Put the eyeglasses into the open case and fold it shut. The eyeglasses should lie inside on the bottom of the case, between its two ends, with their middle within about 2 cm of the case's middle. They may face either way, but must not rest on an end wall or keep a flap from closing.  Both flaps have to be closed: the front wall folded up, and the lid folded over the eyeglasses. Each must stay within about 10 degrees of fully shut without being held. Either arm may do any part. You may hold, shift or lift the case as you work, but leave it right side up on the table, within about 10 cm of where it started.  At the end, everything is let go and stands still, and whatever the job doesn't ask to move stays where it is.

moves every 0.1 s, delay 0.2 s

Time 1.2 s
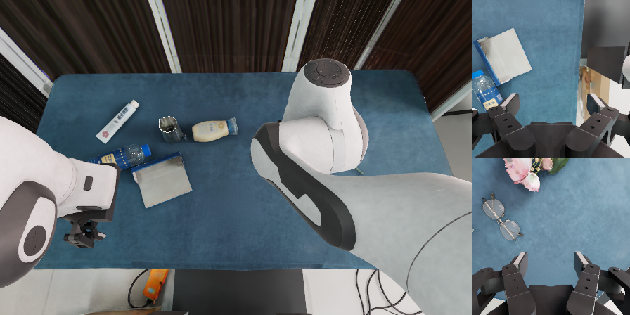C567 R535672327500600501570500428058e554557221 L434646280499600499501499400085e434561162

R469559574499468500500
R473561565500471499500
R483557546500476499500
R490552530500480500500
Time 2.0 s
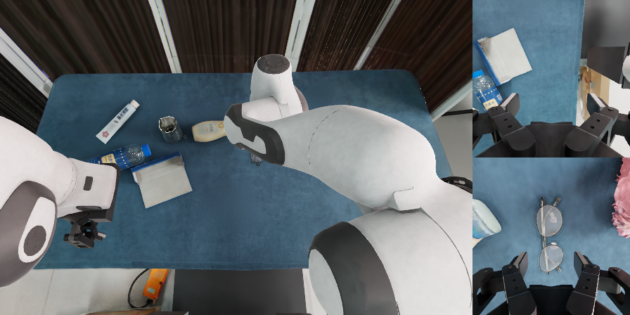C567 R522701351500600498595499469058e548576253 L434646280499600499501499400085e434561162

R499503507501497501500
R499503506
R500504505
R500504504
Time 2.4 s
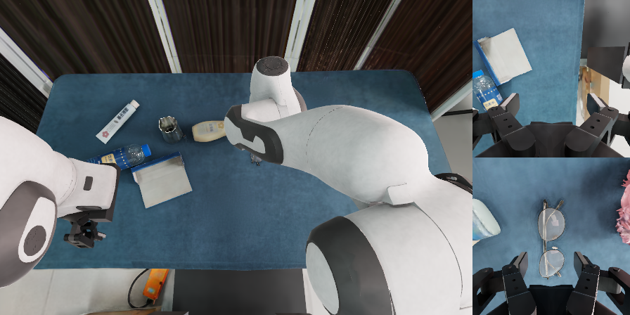C567 R522701352500600499596500471058e548577255 L434646280499600499501499400085e434561162

R500504504
R500504504
R500503503
R500501501
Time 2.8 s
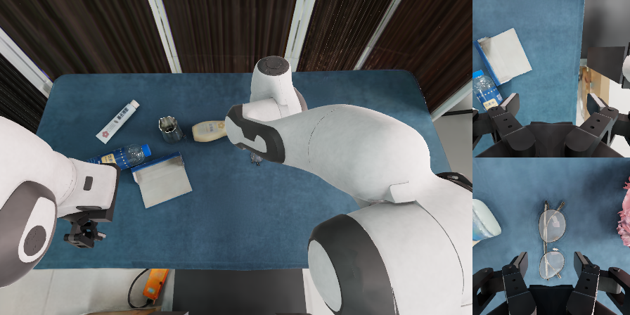C567 R522702353500600499596500472058e548577255 L434646280499600499501499400085e434561162

R500500500
hold
hold
R500504499
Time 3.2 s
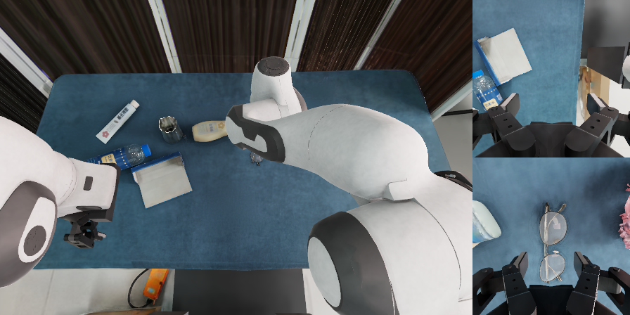C567 R522703353499600499596500472058e548578256 L434646280499600499501499400085e434561162

R500510499
R500520499
R500528498
R500529498500501499500
R500527498
R500519499
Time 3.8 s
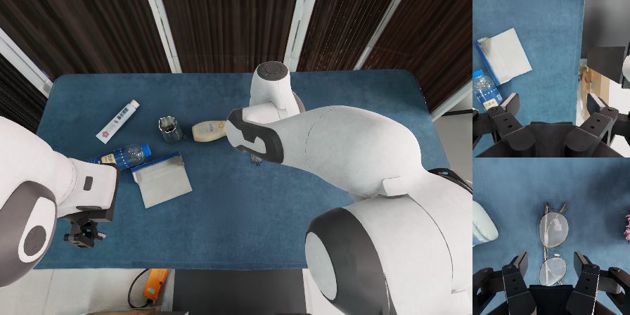C567 R522708353499600499596501473058e548580258 L434646280499600499501499400085e434561162

R501512500
R501506501
R501503501
R501502501
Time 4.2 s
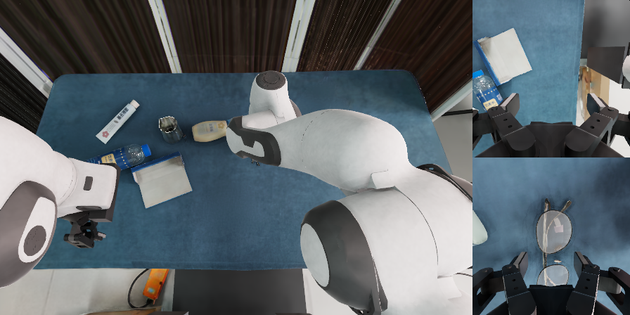C567 R522714353499600499596501473058e548583260 L434646280499600499501499400085e434561162

hold
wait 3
R501501501500502499460
R501501501500502499460
R501500500500501499460
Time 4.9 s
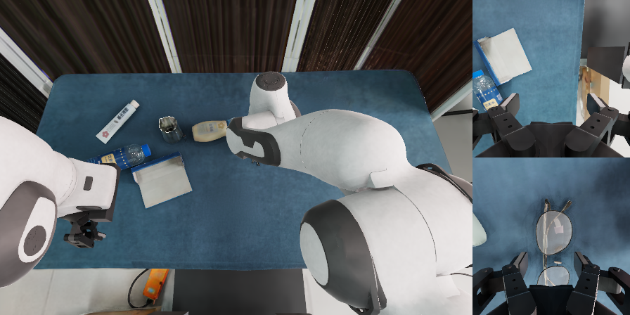C567 R522714353499600499596500473057e548583260 L434646280499600499501499400085e434561162

R500500500500501499460
R500500500500500500463
R500500500500500500472
R500500499500500500473
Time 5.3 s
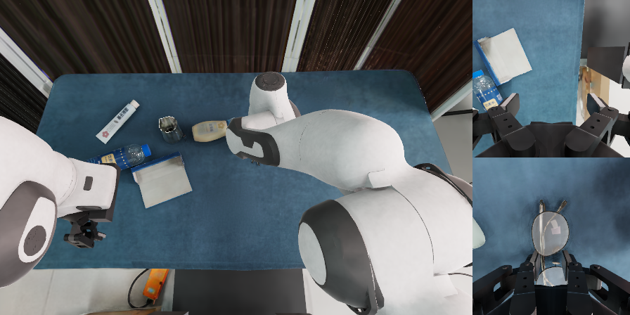C567 R522714353500600500596500471027e547584260 L434646280499600499501499400085e434561162

R501500499500500500473
R500500499500500500473
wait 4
R500488499500503500490 L495502503500499500500
R500476499500505500490 L490504506500498500500
R497454498500510500490 L480507512500495500500
R493434495500514500490 L471511517500494500500
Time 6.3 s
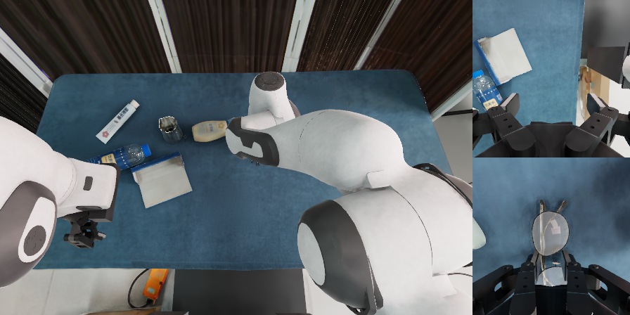C567 R522714353500600500595500470027e547583260 L434646280499600499501499400085e434561163

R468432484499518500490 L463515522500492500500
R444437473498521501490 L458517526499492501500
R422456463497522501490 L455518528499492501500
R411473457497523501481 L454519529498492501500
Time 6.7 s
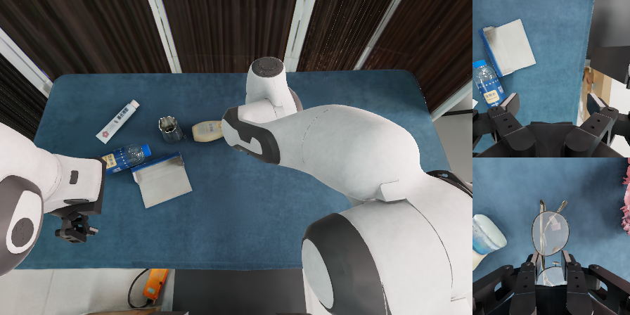C567 R516697354501600503589500455019e545577254 L425648284501600501510501400085e435559167

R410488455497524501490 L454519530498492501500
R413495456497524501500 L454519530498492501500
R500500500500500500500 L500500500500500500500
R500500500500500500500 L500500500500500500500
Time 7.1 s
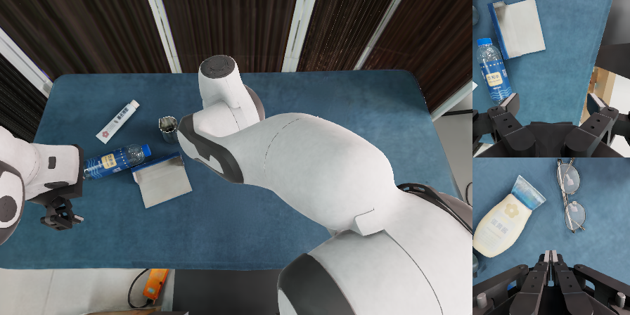C567 R487691343500600503576502436002e538574248 L413653291501600501520501402085e434556175

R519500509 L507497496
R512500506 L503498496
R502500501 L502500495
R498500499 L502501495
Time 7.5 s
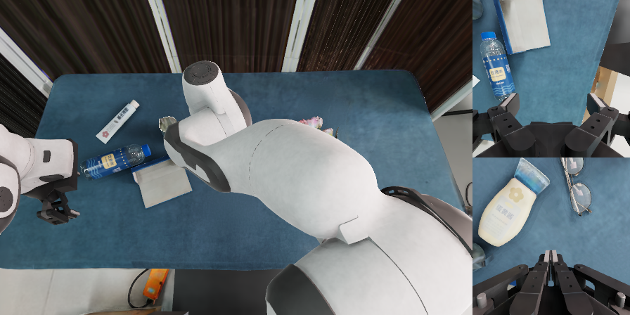C567 R487691343501600503575501434002e535574247 L412652292501600501520501402085e434555178

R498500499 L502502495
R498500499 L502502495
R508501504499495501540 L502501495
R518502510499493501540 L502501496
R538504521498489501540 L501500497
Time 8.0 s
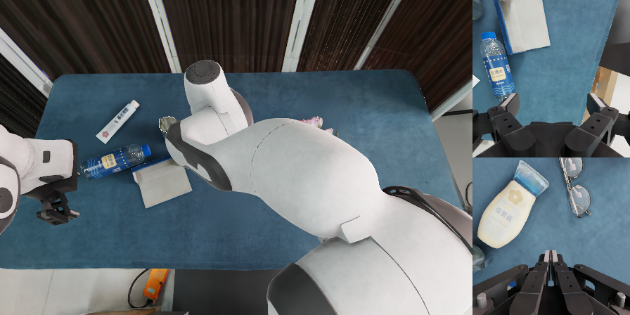C567 R487691343501600503576501435003e536574248 L412652292501600501520501402085e434555178

R553506529498486501531
R561509535497485501523
R562512536497484502515
R545519527497486502507
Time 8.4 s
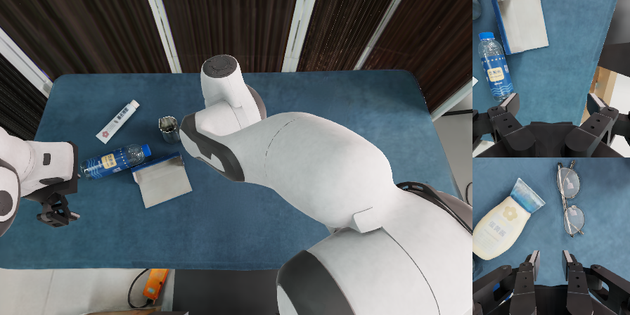C567 R501693350501600503584500446038e540575251 L412652291501600501520501402085e434556177

R528524519496487502500
R509523509497491502500
R497520505497493501500
R493511503499496501500
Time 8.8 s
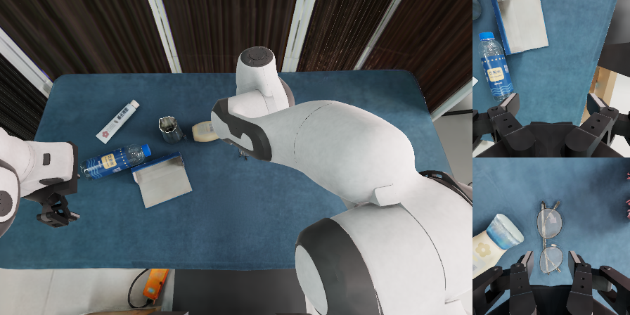C567 R515698357501600501590500456044e545579256 L412652291501600501520501402085e434556177

R494504503
R497499504
R499498504
R500498503
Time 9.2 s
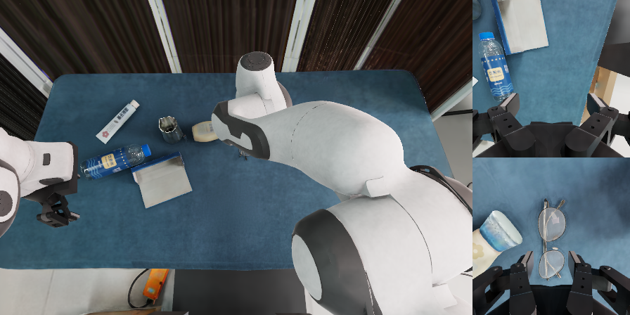C567 R514702357500600499592500460044e545581258 L412652291501600501520501402085e434556177

R500498503
R500499502
hold
hold
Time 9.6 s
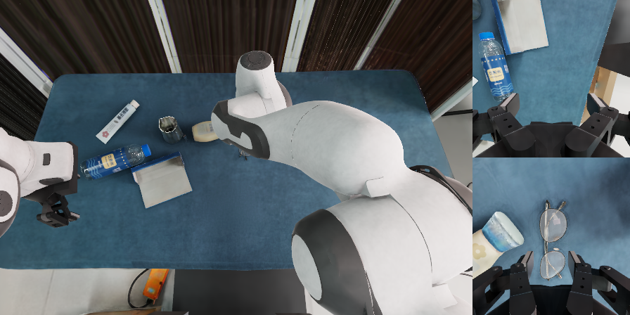C567 R513702358500600500592500460044e545582258 L412652291501600501520501402085e434556177

hold
hold
hold
hold
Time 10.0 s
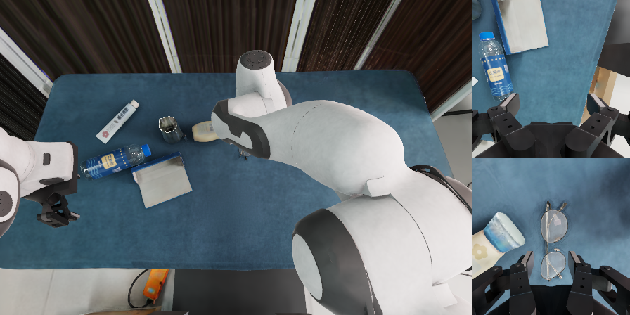C567 R513702358500600500592500460044e545582258 L412652291501600501520501402085e434556177

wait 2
R500505499
R501511499
R501522500499501500500
R502530501
R502531503
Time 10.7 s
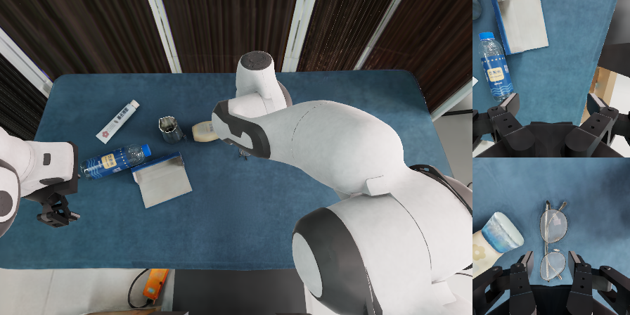C567 R514704357500600499592500460044e545583259 L413652291501600501520501402085e434556177

R501529504
R501520504
R500513505501502500500
R500506505
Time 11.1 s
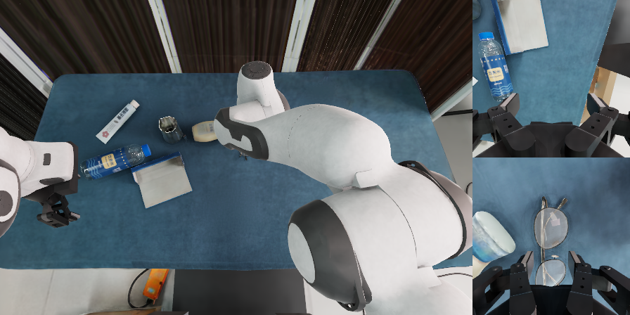C567 R514713357500600497592499460044e545586262 L413653291501600501520501402085e434556177

R500503505
R501502504
R501501503
R501501502
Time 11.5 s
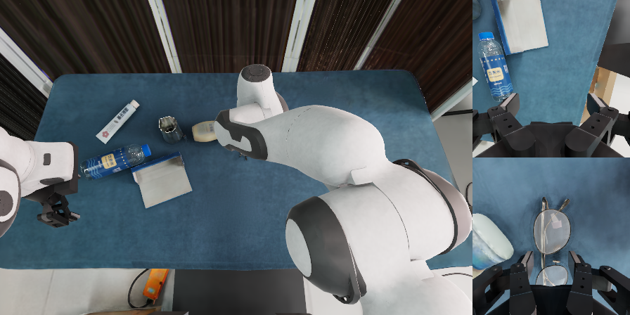C567 R514714357499600497592499460044e545588263 L413653291501600501520501402085e434556177

R501501502
R500501502
hold
hold
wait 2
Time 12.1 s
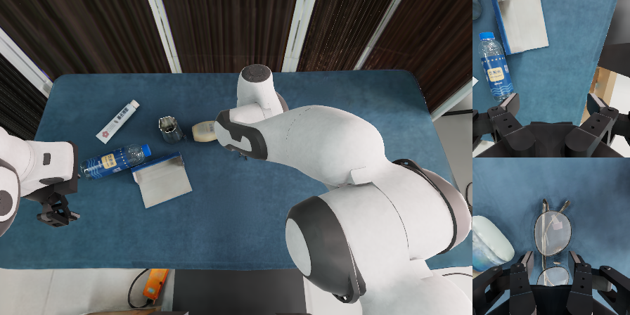C567 R514715358499600498591500459044e545588264 L412652291501600501520501402085e434556177

hold
hold
hold
hold
hold
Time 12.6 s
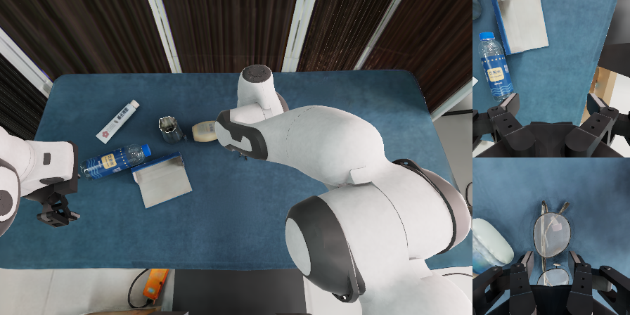C567 R514715358499600498591500458044e544589264 L412653291501600501520501402085e434556177

hold
hold
hold
hold
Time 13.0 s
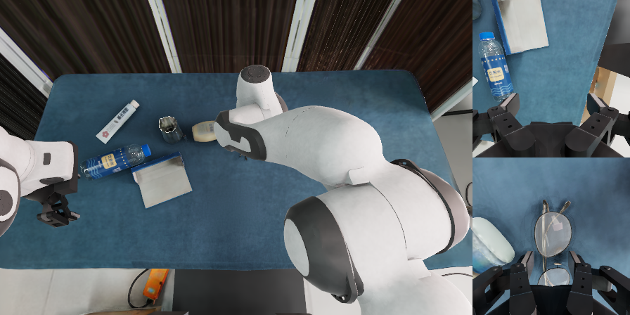C567 R514715358500600498591500458044e544589263 L412653291501600501520501402085e434556177

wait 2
R500499499500500500460
R500499499500500500460
R500499499500500500460
R500499499500500500468
R500499499500500500473
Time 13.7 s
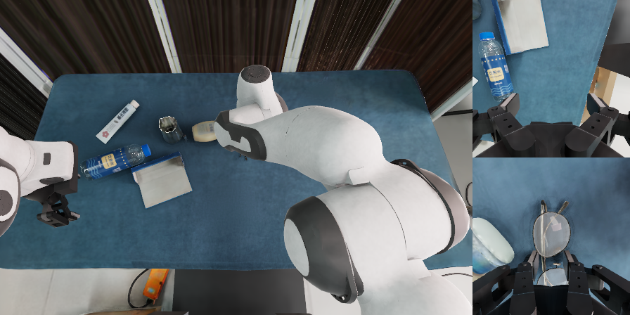C567 R514715358500600499591500458027e544588263 L412653291501600501520501402085e434556177

R501499499500500500473
R501499499500500500473
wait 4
R501488499500502500490
R501477499500504500490
R498456498500509500490
R496439495499512500490
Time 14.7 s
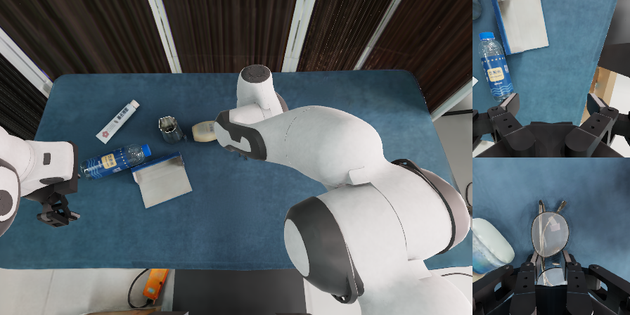C567 R514714358500600499591500458027e544588263 L412653291501600501520501402085e434556177

R474437483498516500490
R452442471498518501490
R430460460497519501490
R419477453497519501490
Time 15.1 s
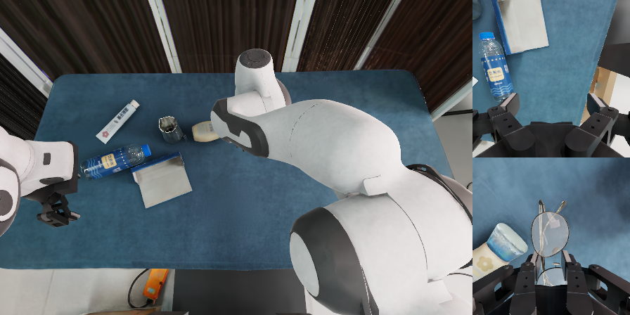C567 R511699359500600501585501447027e544582258 L412653291501600501520501402085e434556177

R416491452496519500490
R418498454496520500490
R421502457496520500490
R422502460497521500490
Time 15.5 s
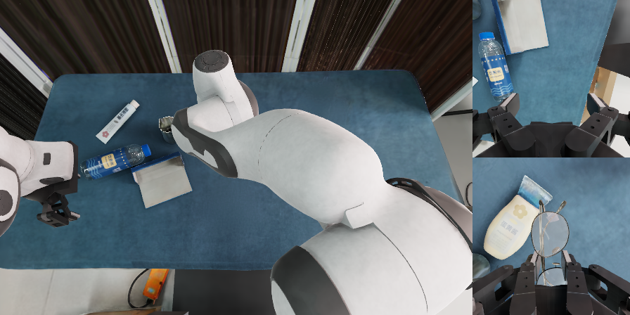C567 R487691347499600502573502432027e536576250 L412653291501600501520501402085e434556177

R422505462497521500490
R421508465497521500490
R425512471497519500490
R430517476497517500490
